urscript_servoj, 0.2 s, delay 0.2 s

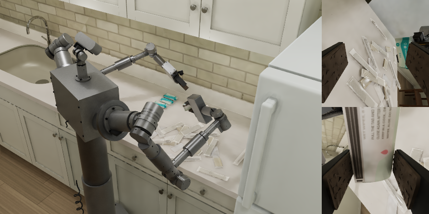R joints 125 -104 -73 -80 64 83 6, 517 -57 179, 18 89 -42, 23 -46 -86, 41. L joints 41 98 -94 -68 -74 73 6, 609 96 202, 13 -92 -38, -55 -38 74, 62. Camera -553 -1268 1275, 48 67 -56, 81 -59 0
servoj([2.1789, -1.8154, -1.2657, -1.3972, 1.1100, 1.4492, 0.1129]) # right
rq_move(121) # right
servoj([0.7172, 1.7058, -1.6479, -1.1883, -1.2921, 1.2704, 0.1085]) # left
rq_move(51) # left

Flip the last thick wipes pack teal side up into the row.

servoj([2.2903, -1.8485, -1.1919, -1.1352, 1.3273, 1.4343, -0.2235]) # right
rq_move(133) # right
servoj([0.7187, 1.7526, -1.7586, -1.1302, -1.4655, 1.3222, 0.2100]) # left
rq_move(49) # left
